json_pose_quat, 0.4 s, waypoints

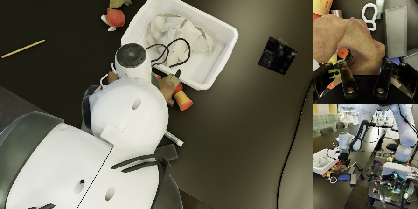R 520 75 92, 1 0 -100, -100 9 -1, 58. Camera 286 -114 1029, 25 14 -96, 48 -88 0
{"arm": {"position": [0.520, 0.075, 0.092], "rotation": [0.001, -0.676, 0.737, -0.004], "gripper": 0.058}}

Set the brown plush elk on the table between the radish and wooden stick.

{"arm": {"position": [0.525, 0.086, 0.147], "rotation": [0.007, -0.680, 0.733, -0.003], "gripper": 0.018}}
